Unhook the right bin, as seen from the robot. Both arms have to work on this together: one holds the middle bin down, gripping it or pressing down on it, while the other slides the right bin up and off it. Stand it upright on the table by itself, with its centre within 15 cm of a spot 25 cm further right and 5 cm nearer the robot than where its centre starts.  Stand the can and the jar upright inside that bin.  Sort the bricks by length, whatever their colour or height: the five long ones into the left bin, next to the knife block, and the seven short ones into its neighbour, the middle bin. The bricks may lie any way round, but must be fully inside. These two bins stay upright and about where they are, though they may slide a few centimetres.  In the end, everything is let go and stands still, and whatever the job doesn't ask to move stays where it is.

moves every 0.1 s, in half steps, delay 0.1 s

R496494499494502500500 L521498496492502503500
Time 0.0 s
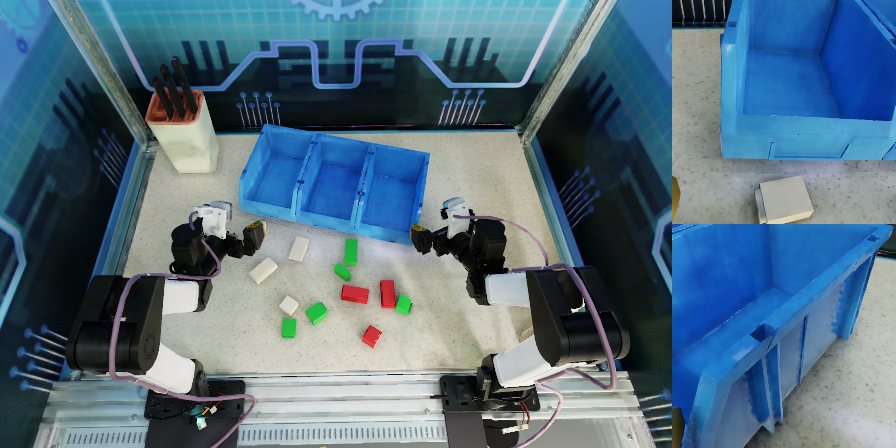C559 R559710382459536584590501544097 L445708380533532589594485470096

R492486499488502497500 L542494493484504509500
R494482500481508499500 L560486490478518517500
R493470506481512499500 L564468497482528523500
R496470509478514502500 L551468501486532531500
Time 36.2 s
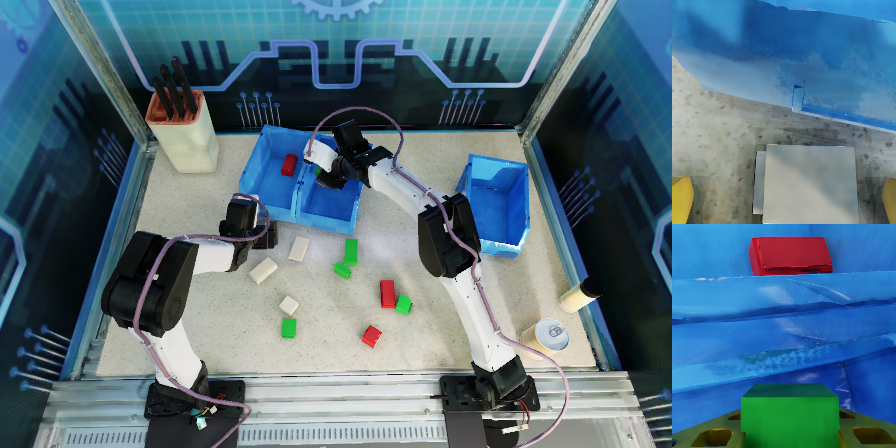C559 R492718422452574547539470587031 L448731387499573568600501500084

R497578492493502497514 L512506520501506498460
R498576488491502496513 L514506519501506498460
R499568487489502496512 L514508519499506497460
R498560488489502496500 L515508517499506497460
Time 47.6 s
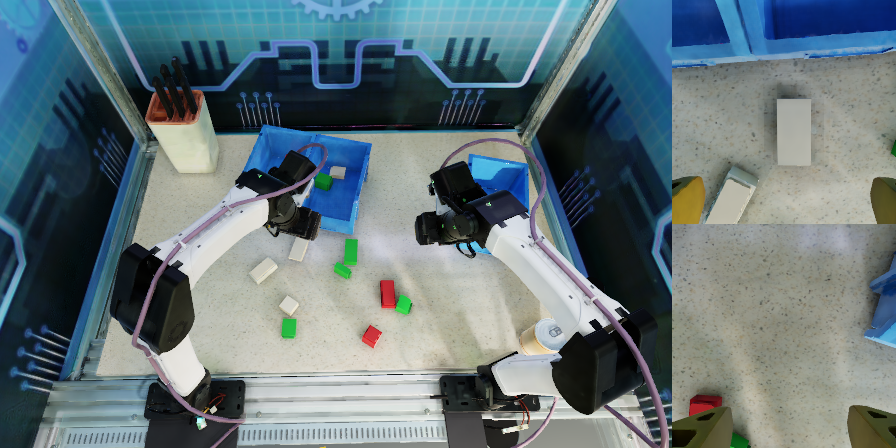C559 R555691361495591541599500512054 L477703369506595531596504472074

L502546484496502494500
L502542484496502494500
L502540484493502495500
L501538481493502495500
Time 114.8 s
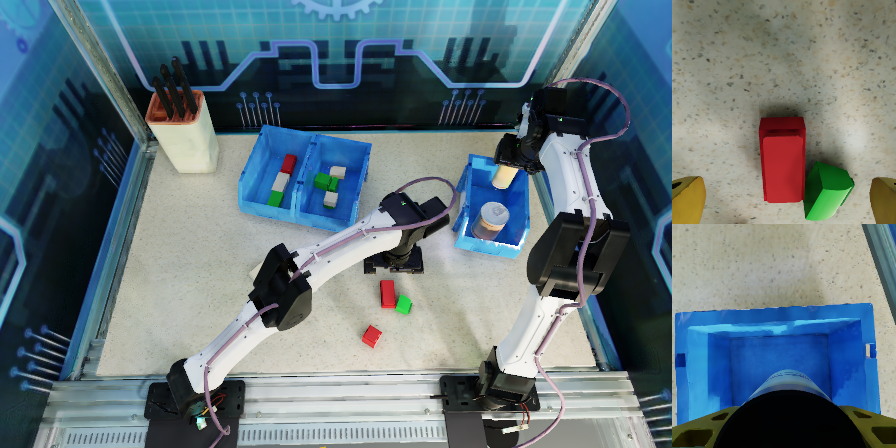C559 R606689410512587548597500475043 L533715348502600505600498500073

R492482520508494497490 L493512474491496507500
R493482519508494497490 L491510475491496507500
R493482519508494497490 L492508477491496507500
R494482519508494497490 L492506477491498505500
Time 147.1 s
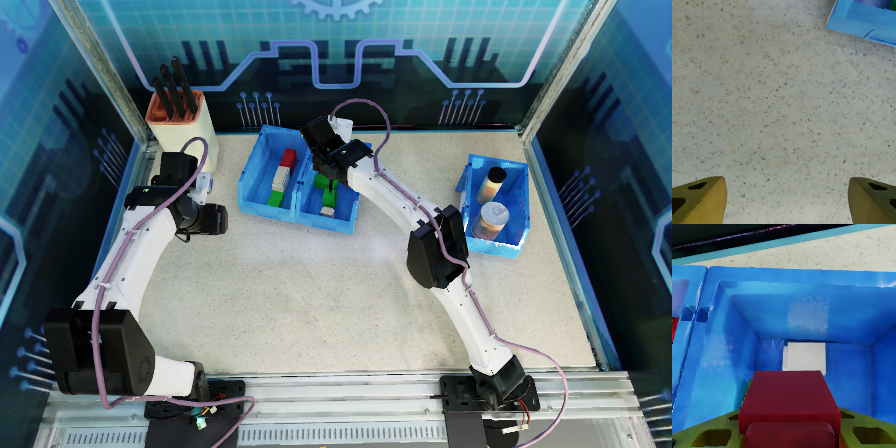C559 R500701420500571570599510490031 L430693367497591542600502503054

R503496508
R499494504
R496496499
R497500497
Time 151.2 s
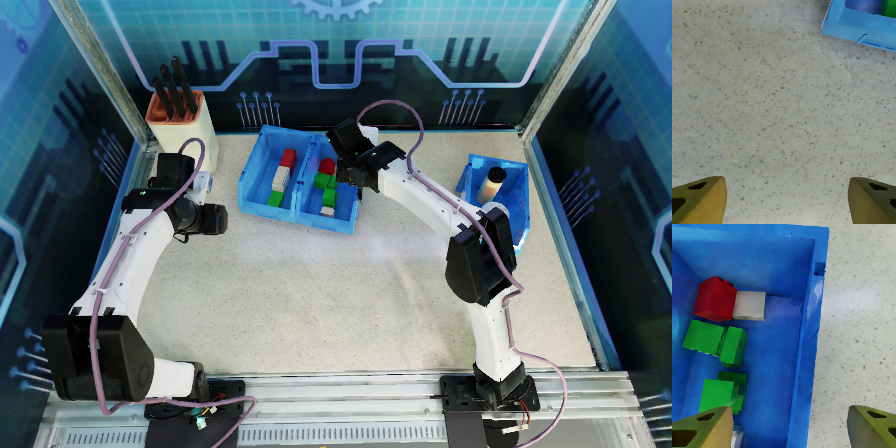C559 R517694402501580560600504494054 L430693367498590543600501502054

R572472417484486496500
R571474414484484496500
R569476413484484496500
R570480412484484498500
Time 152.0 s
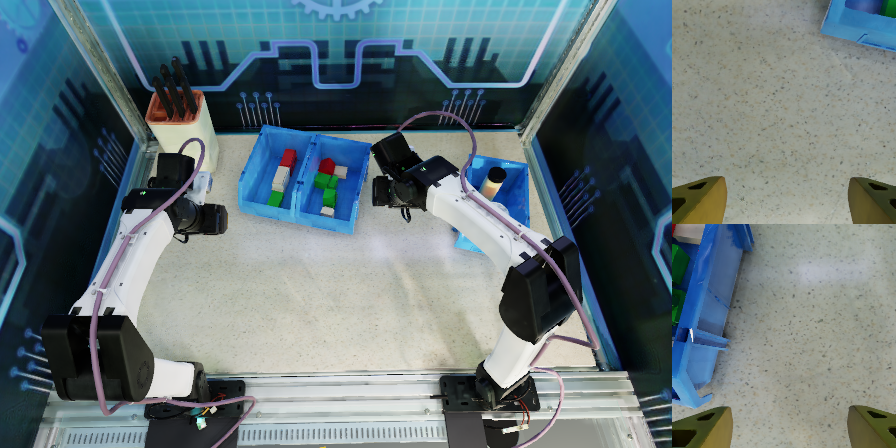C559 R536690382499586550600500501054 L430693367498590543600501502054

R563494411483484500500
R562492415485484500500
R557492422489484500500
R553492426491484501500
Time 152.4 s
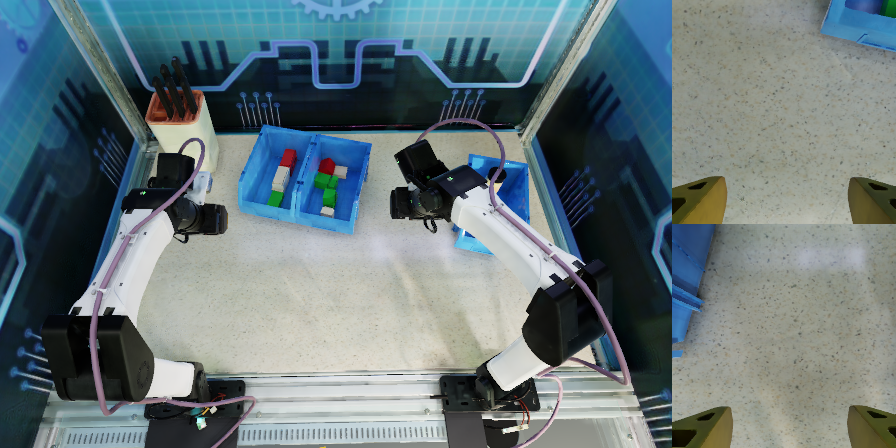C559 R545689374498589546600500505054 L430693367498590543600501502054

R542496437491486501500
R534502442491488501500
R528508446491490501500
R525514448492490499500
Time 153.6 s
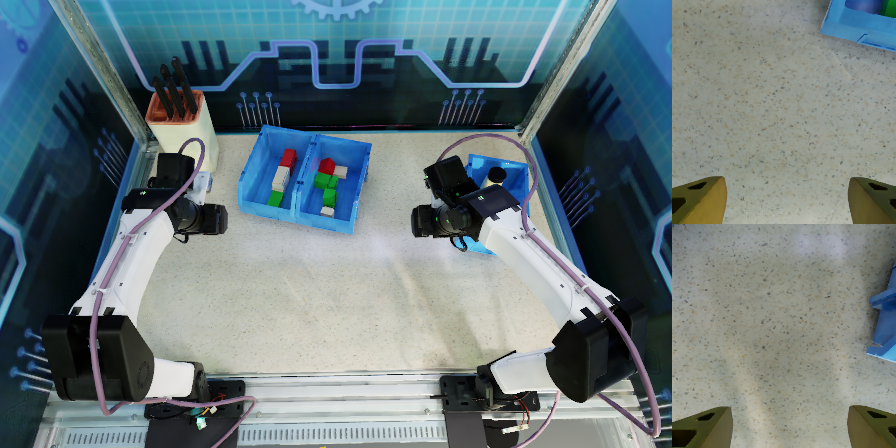C559 R554691365497590543600499508054 L430693367498590543600501502054

R509502467496494500500
R508500469495494502500
R508500469495494502500
R507500473496494500500
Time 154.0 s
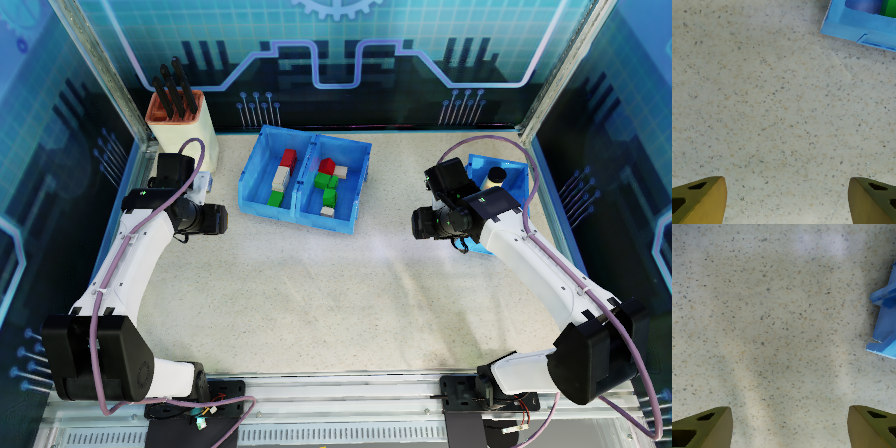C559 R554691363496590543600500509054 L430693367498590543600501502054

R505502483
R504504491
R501506496
hold
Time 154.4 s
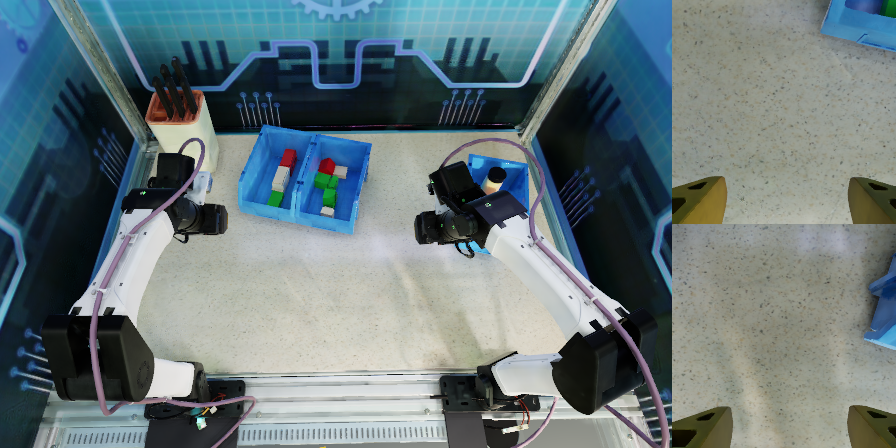C559 R555691361496591542599499511054 L430693367498590543600501502054

hold
hold
hold
hold
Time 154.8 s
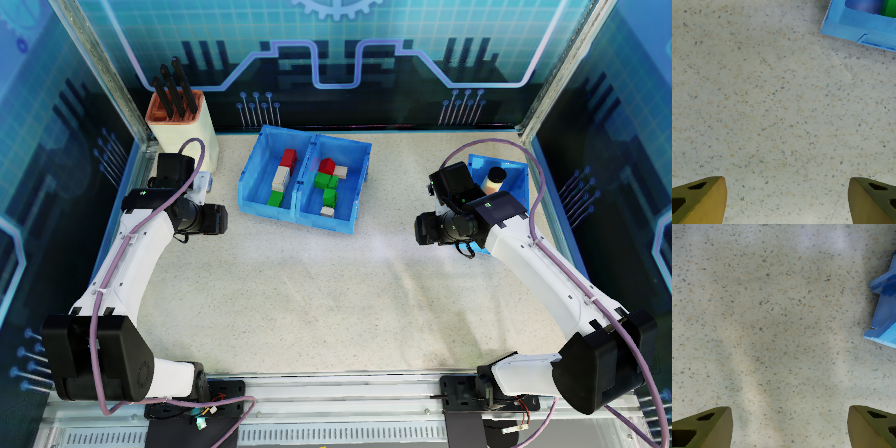C559 R555691361496591541599499511054 L430693367498590543600501502054

hold
hold
hold
hold
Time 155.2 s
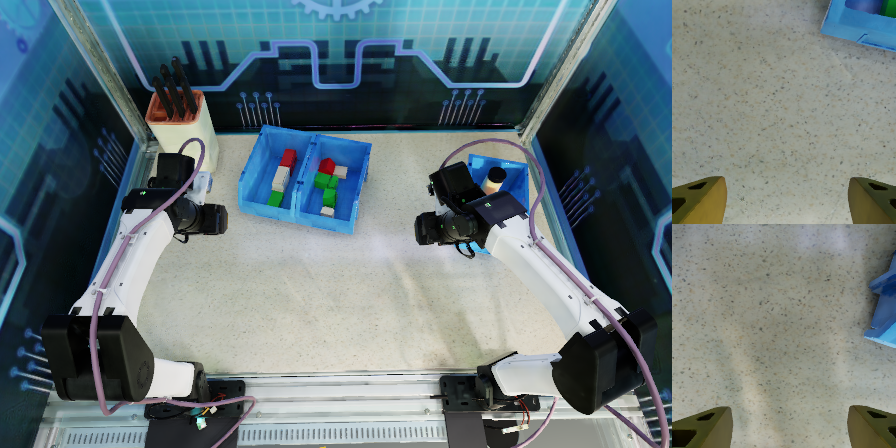C559 R555691361496591541599499511054 L430693367498590543600501502054

hold
hold
hold
hold
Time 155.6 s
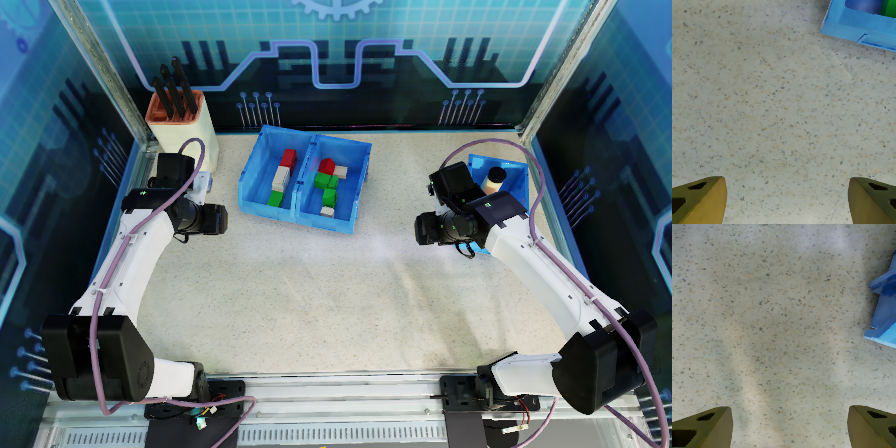C559 R555691361496591541599499511054 L430693367498590543600501502054

hold
hold
hold
hold
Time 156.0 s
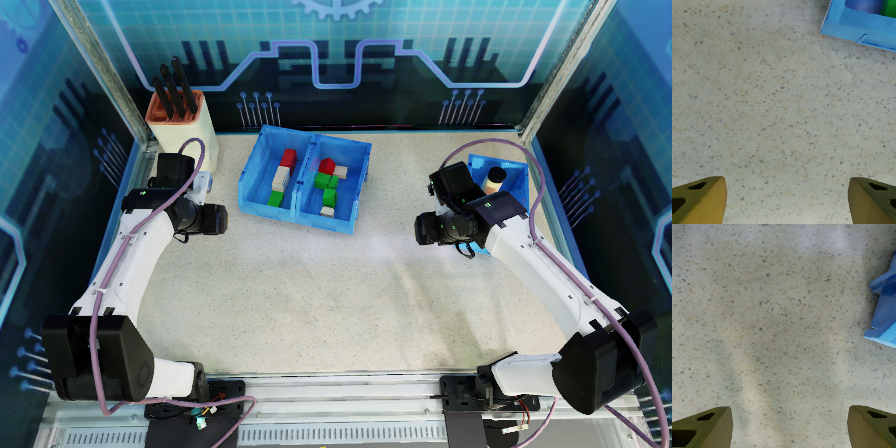C559 R555691361496591541599499511054 L430693367498590543600501502054

done
